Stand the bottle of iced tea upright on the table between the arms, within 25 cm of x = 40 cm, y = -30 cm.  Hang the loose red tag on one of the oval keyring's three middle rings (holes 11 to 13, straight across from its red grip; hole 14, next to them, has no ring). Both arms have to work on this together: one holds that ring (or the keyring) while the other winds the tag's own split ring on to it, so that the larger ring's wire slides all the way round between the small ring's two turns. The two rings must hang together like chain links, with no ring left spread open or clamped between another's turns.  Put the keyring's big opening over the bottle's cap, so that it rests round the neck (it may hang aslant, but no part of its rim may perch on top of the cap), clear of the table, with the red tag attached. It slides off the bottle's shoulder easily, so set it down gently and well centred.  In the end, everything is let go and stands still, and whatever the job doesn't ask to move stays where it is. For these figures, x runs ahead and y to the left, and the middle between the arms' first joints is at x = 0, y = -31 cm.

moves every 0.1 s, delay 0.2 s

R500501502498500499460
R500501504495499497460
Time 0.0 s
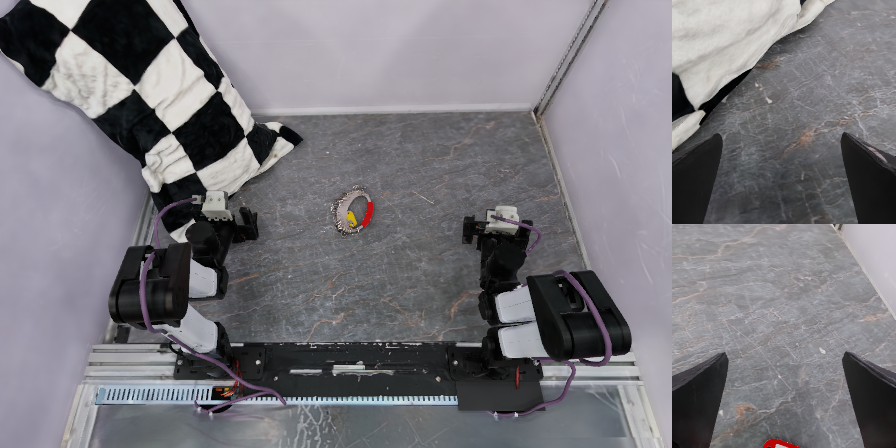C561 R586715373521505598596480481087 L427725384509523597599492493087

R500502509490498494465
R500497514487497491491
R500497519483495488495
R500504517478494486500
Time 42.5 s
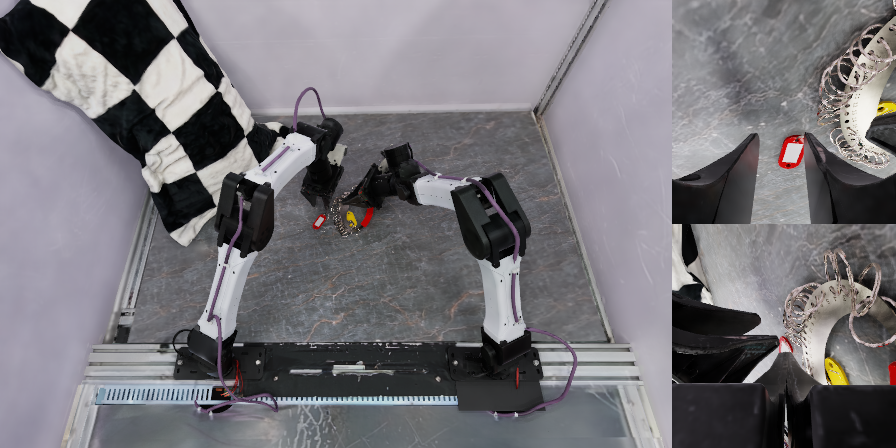C561 R496732396426560531555580474000 L480736394508599508593495465033

R515483499504498503500 L499489488504508502500
R510477500506497503500 L499489493505507501500
R509476499506497503500 L497488493506506501500
R508478499506497503500 L497488494506506501500
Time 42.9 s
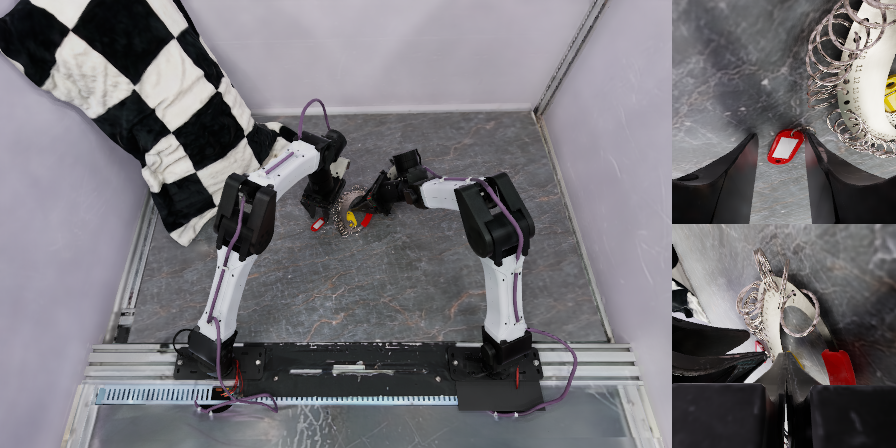C561 R502737394428563530555578469000 L480739387506600503591496459033

R508480498506497503500 L498488495506506501500
R507482498505497502500 L499488497506506501500
R507481498505497502500 L499487496506506500500
R505480500506497503500 L498487498506505500500
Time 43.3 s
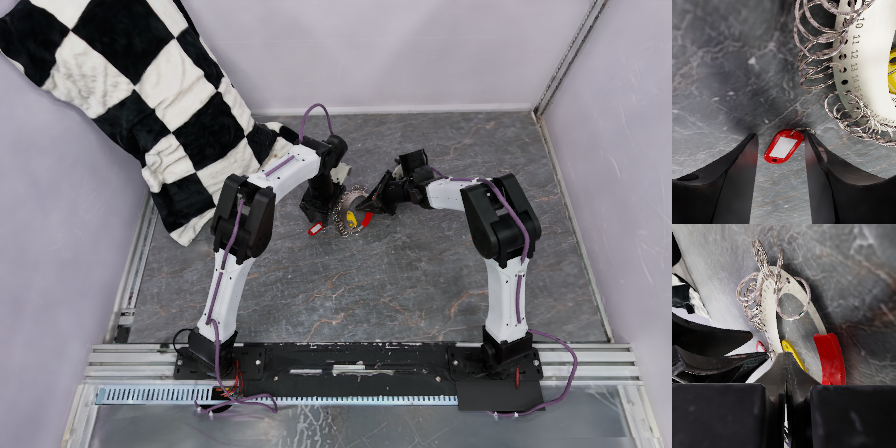C561 R505736393428562530555578470000 L479739383504600502589497455033

R503481499505497503500 L499487500506504500500
R501482500505497502500 L500486504506502499500
R499482501505497502500 L500487505506502499500
R499482501505497502500 L499487505505502499500
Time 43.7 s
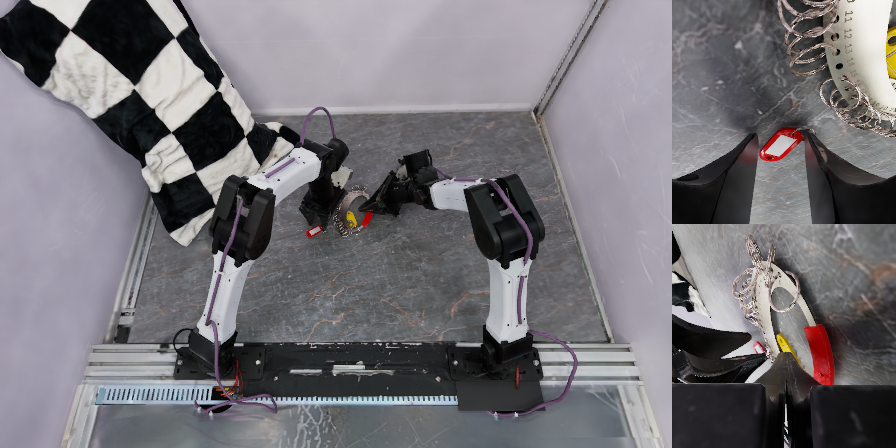C561 R507735393427562530555578471000 L479738381503600502588498453033

R499482501505498502500 L499487505506502499500
R499483501504498502500 L500488504505501499500
R499488501503499501500 L500492503504501499500
R500496500 L500498502
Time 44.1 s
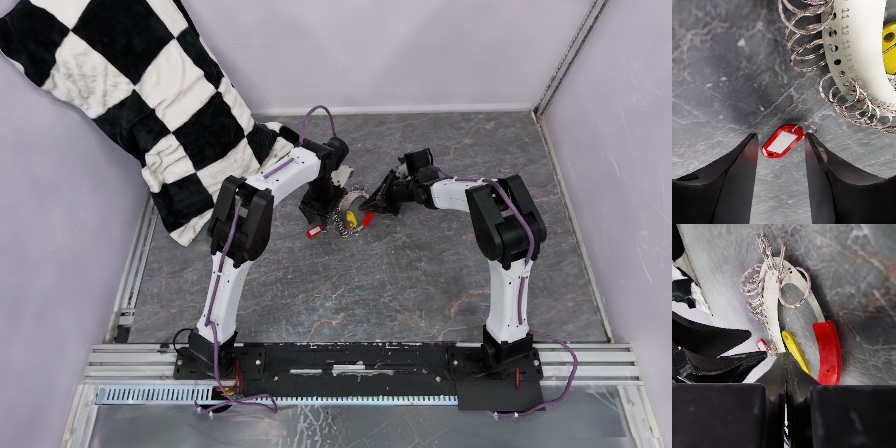C561 R507733393426560531554580473000 L478737382503600505588499452033

R501502500 L500503500
R501504500 L500505499
R501503499 L500504499
R500503499 L500504499
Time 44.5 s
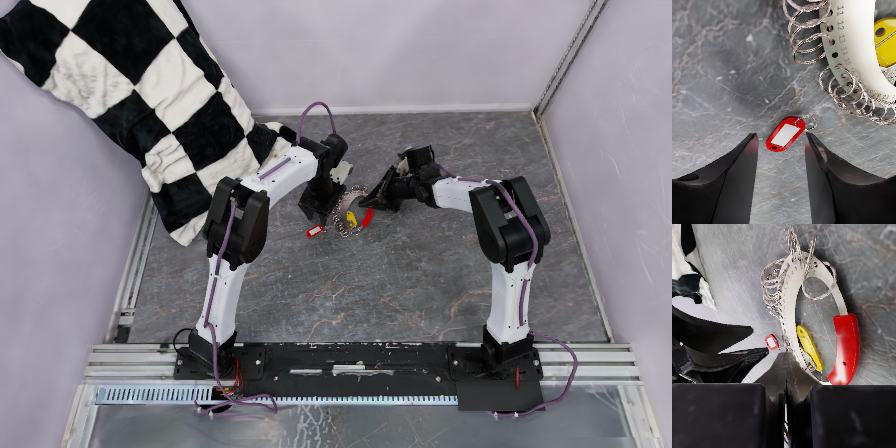C561 R506730393425559532554581476000 L478734383505600508587500451033

R500503499 L500503499
R500503499 L500503499
R500503499 L500503499
R500503499 L500503499
R500503499 L500503499
R500503499 L500503499
R500503499 L499503497499503501500
R500503499 L498503495499507501500
R500503499 L495504491499514501500
R501503500 L494503489499520500500
R501503500 L493500488500525500500
R501502500 L496492491502527498500
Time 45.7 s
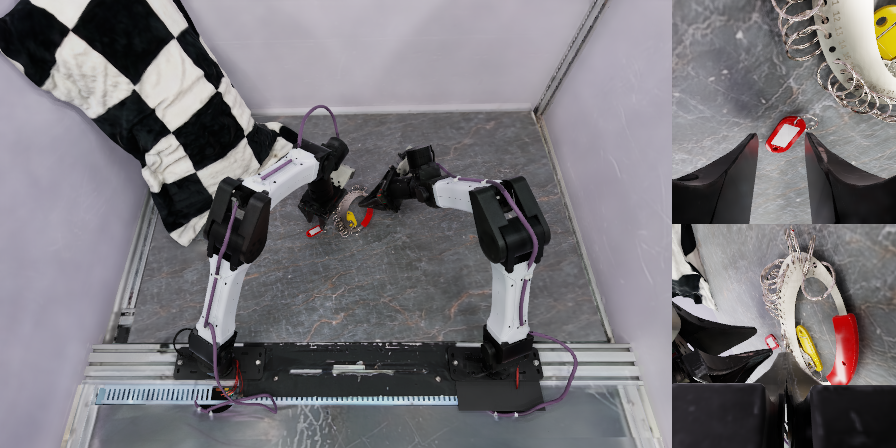C561 R507730393425559532554581476000 L477737380503600506583500445033

R500502500 L497490490503529497500
R500502500 L497490490502529496500
R500502500 L500489495502521495500
R500502500 L502490498502517495500
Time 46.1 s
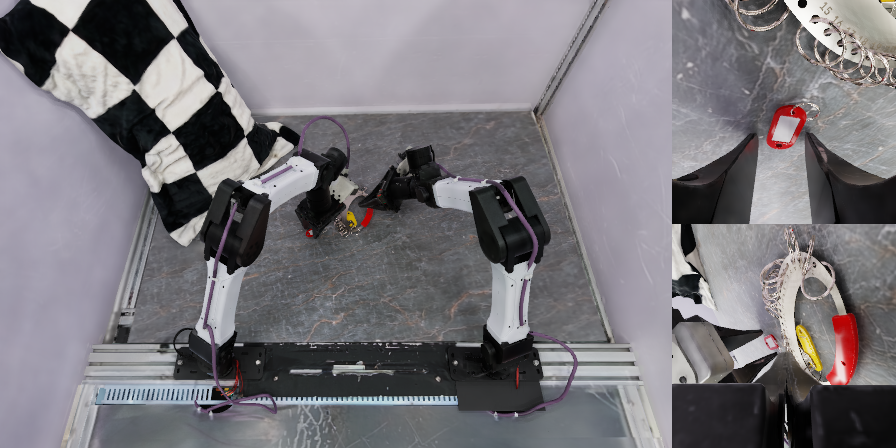C561 R507730393425559532554581476000 L474739376502600503568501426033

L503493499502515495500
L503494498502511496500
L504495498502507496500
L504498499501504496500
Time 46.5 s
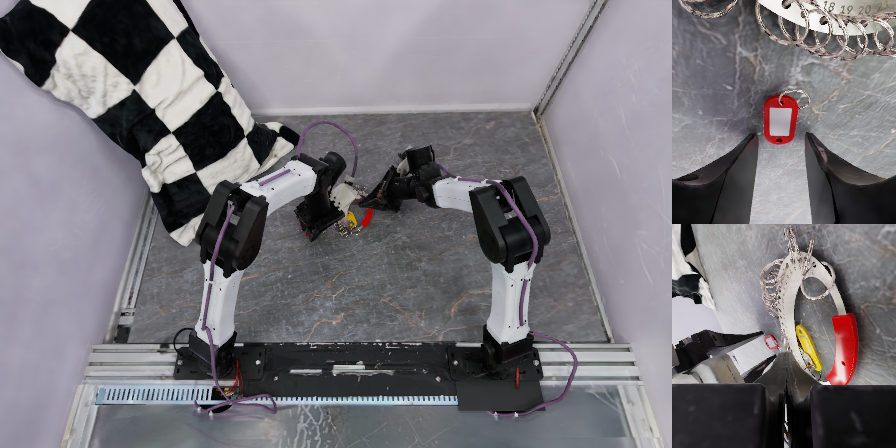C561 R507730393425559532554581476000 L473739375504600502554500416033

L504499499501502496500
L504501499501501496500
L504503499500501497500
L504503499500501497500
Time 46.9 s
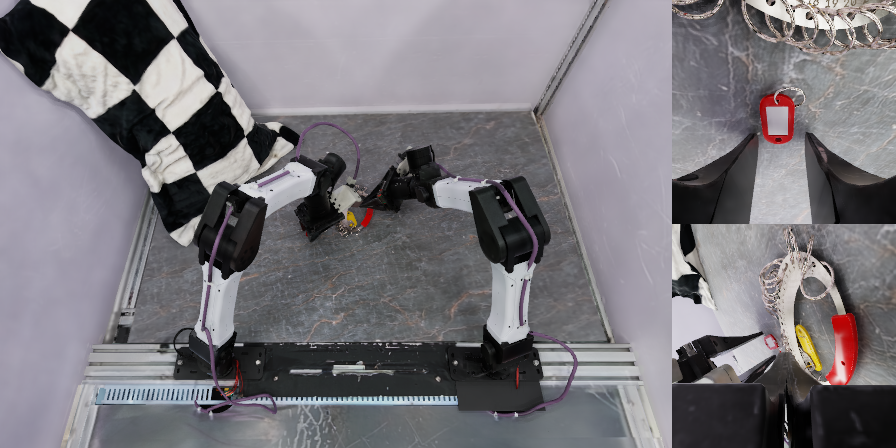C561 R507730393425559531554581476000 L473739374505600503551501414033

L504503499500501497500
L504503499500501497500
L504502499500501497500
L503503499500500497500
L504503499
L503503499
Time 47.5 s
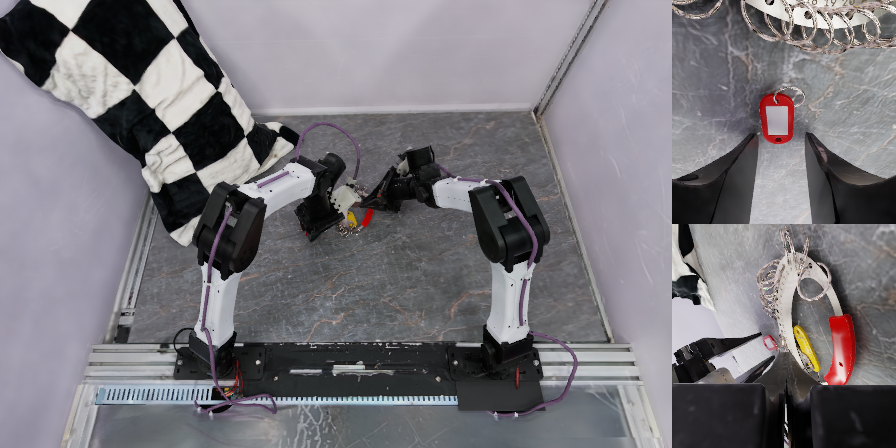C561 R507730393426559531554581476000 L474739374505600504550501414033

L503503499
L503503499
L503503499
L503503499
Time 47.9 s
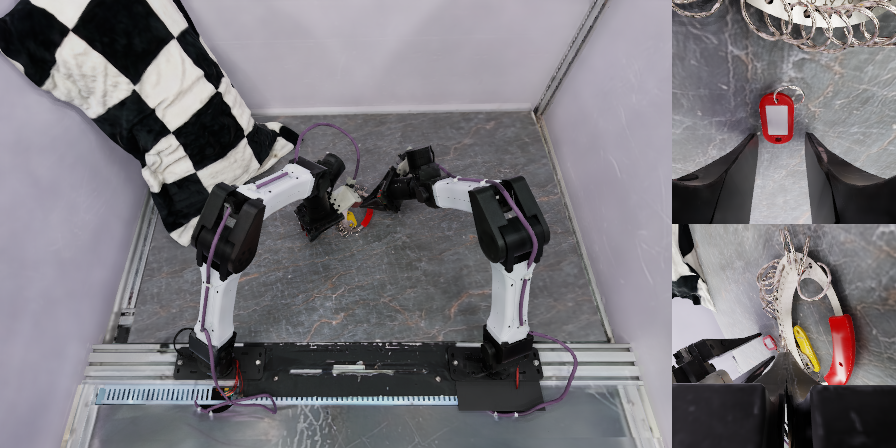C561 R507731393426559531554581476000 L474739374506600505550501413033

L503503499
L503503499
L503501499
L502500500
L502498501
L502496502
L505497503
L507497505
L508496505
L508497508
L508497508
L507498507
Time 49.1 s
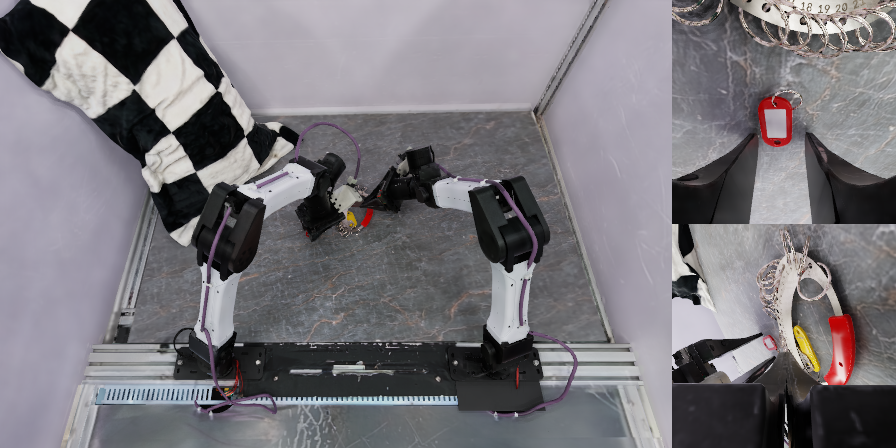C561 R507731393426559531554581476000 L475739375507600505549500413033

L505500504
L503500502
L502500501
L502500501
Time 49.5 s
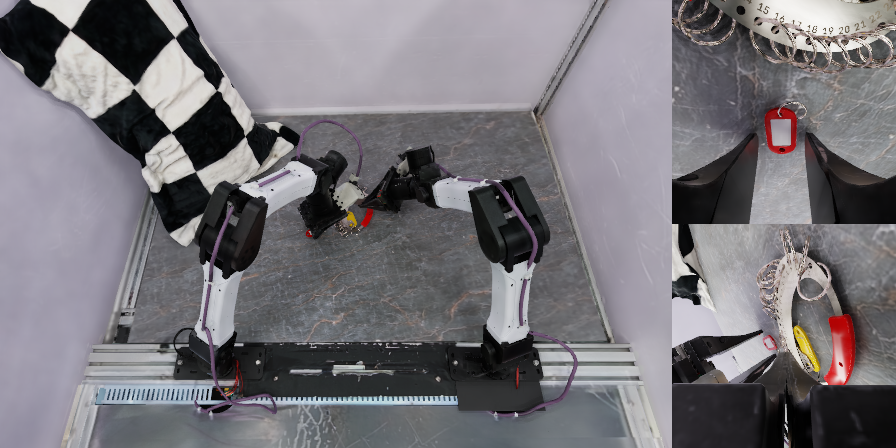C561 R507731393426559531554581476000 L476739377508600505549501413033

L502500501
L502500501
L502500501
hold
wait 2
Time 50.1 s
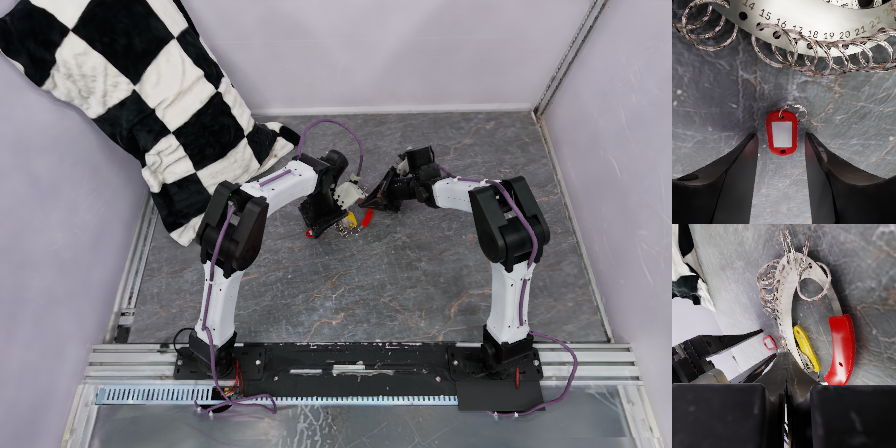C561 R507731393426559531554581476000 L477739377508600505549500413033

hold
hold
hold
hold
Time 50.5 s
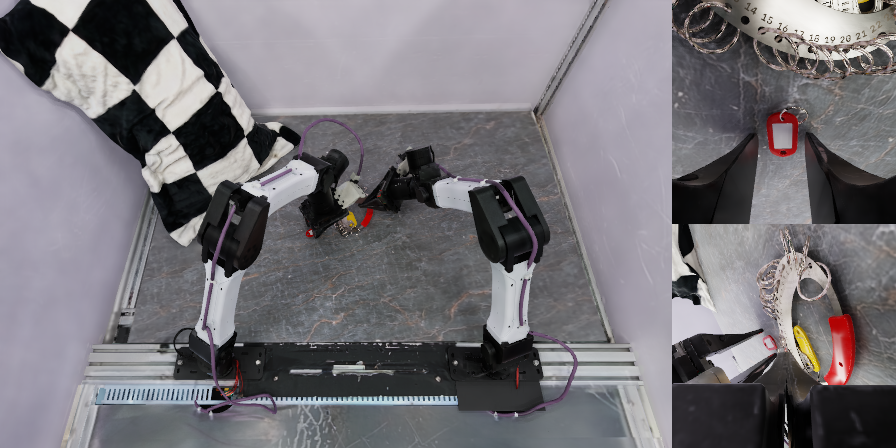C561 R507731393426559531554581476000 L477739377508600505550500413033

L499500499499500500495
L499499499499500500495
L499500499499500500492
L499500499499500501492
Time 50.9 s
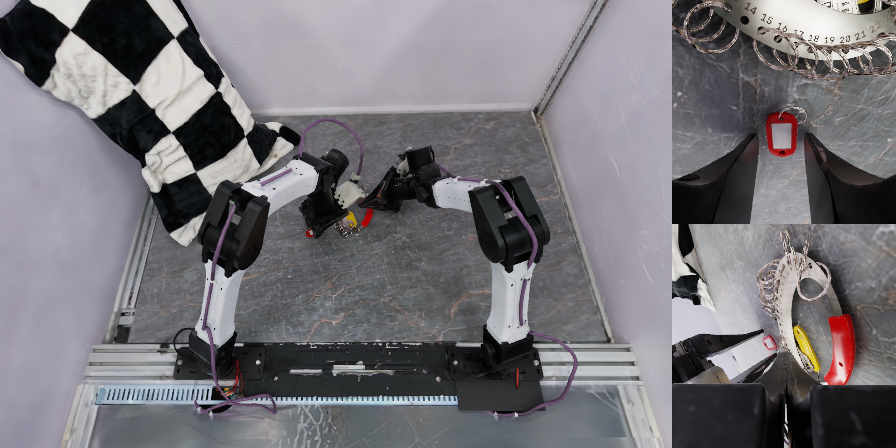C561 R507731393426559531554581476000 L477739377508600504550500413031

L499500500500500500492
L499500500500500500492
L499500500500500500492
L499500500500500500495
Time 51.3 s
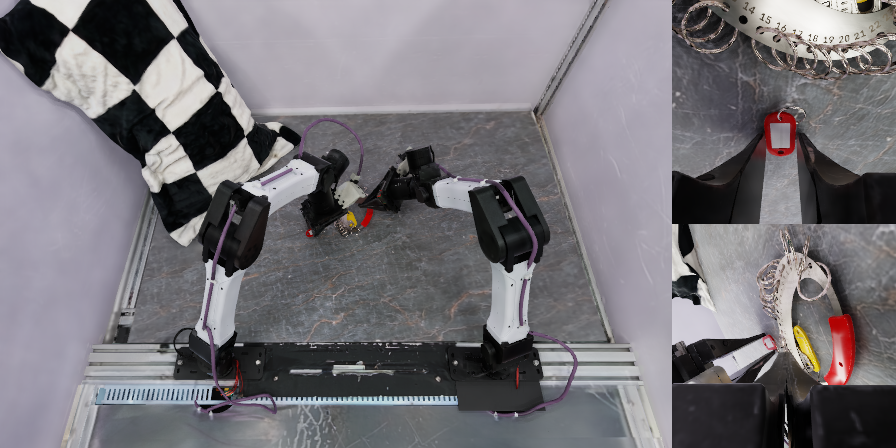C561 R507731393426559531554581476000 L477739377508600504550499413022

L499499500500500500495
L499500500500500500506
hold
hold
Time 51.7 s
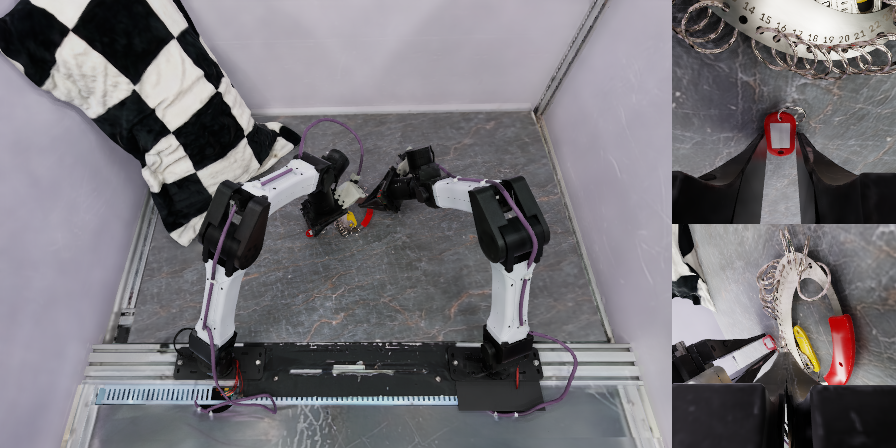C561 R507731393426559531554581476000 L477739377508600504550499413021

hold
L499499501
L499498502500502500500
L498498507500507500500
L498498512500512500500
L497497519500518500500
L495497525501521500500
L493497527501523500500
L493498526501524500500
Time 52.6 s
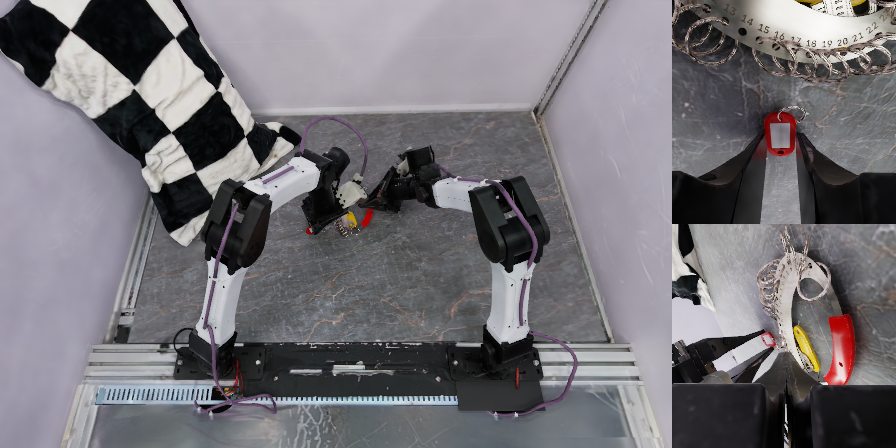C561 R507731393426559531554581475000 L477739379508600502541498409021

L494498525500525500500
L496498524500525500500
L497498517500520500500
L497498515500518500500
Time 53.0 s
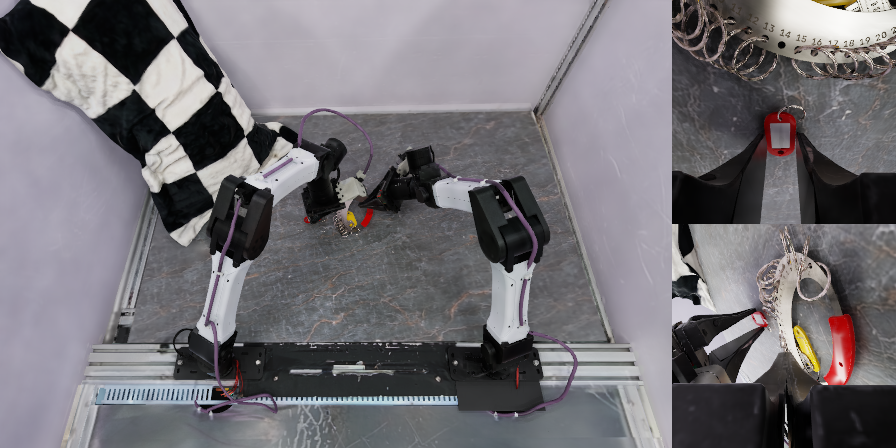C561 R507731393426559531554581475000 L476739387509600501522499402021

L497498513500516500500
L498498515500515500500
L497499513500513500500
L496499511500512500500
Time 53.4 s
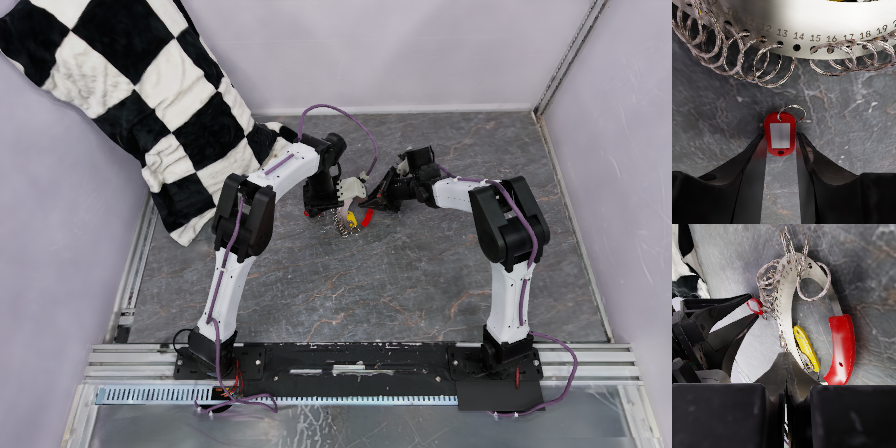C561 R507731393426559531554581475000 L476739391509600499506498400021

L496499510500511500500
L497500511500511500500
L498500510500509500500
L498500508500507500500
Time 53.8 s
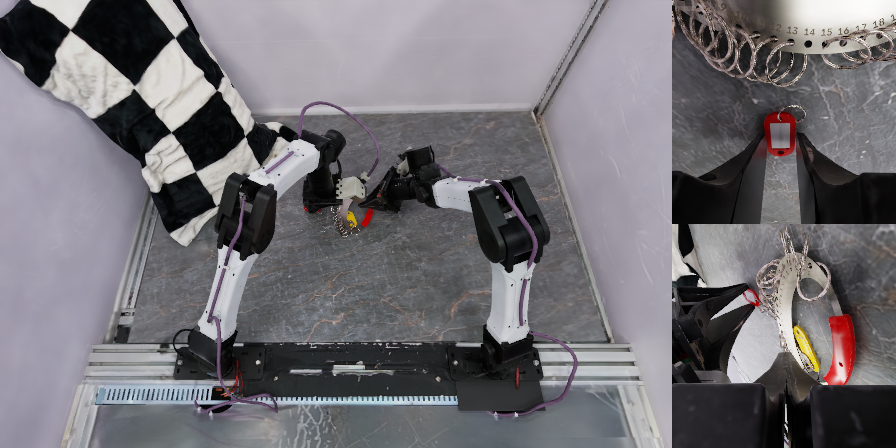C561 R507731393426559531554581475000 L475739394509600498495498400021

L497501506499506500500
L497501505500504500500
L497501504
L497501503
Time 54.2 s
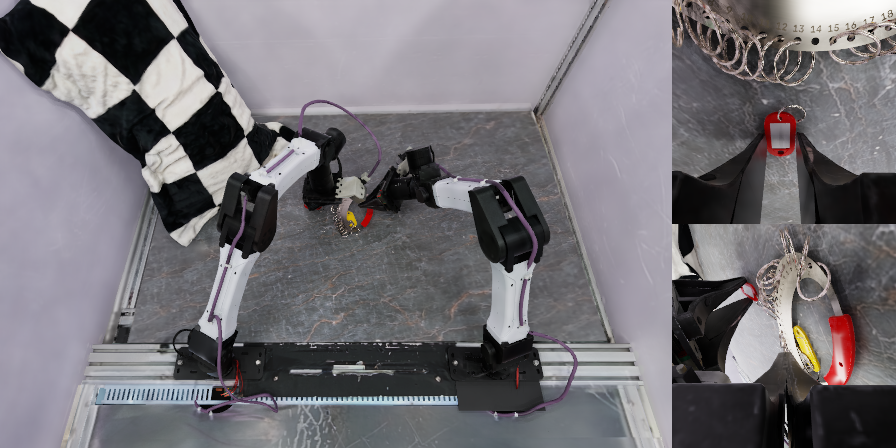C561 R507731393426559531554581475000 L475739396509600497489498401021

L497501503
L497501503
L497501503
L498501502
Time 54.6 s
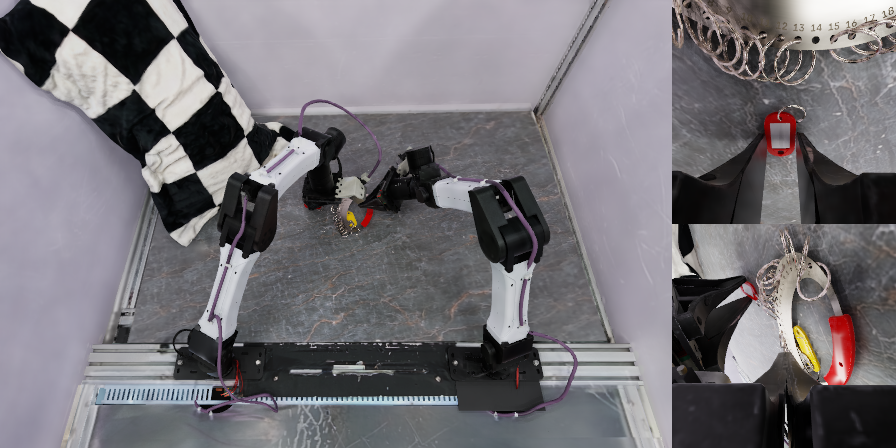C561 R507731393426559531554581475000 L475739396509600497488498401021

L499501502
hold
hold
hold
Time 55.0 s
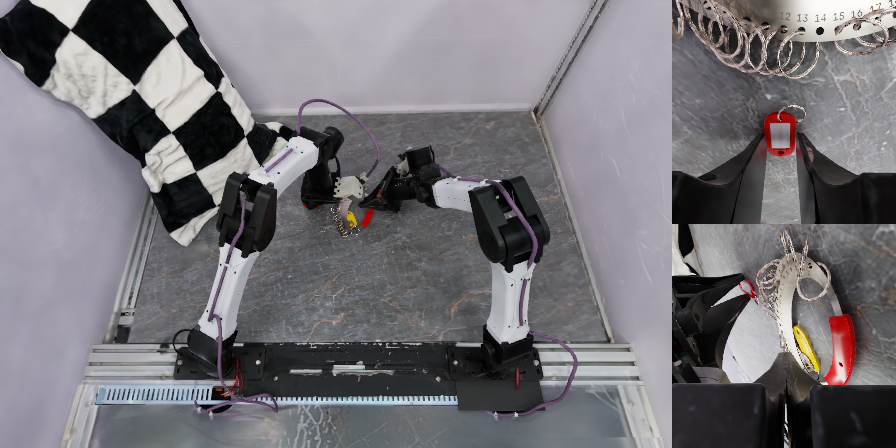C561 R507731393426559531554581475000 L475739397509600497487498401021

L501501501500500500514
L501501501500500500507
hold
hold
hold
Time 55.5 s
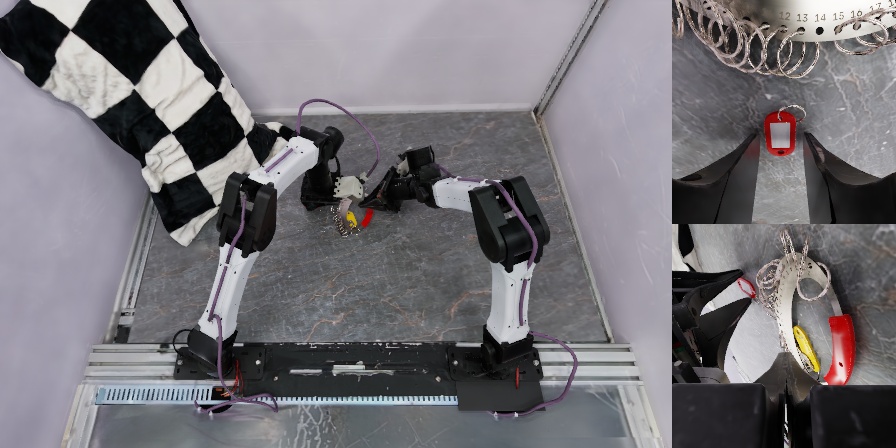C561 R507731393426559531554581475000 L475739397509600497487498401030

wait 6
L500499499
L500497499
L500492499500497500500
L500487499501495501500
L499483498503489502500
L498479497505484504500
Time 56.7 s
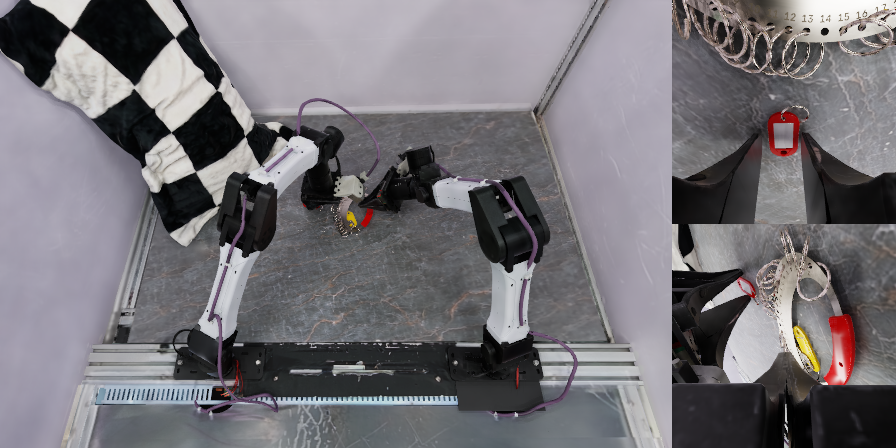C561 R507731393426559531554581475000 L475739397509600497487499401028

L497478497508479506500
L496477499510475507500
L498477499513474506500
L498476500515472505500
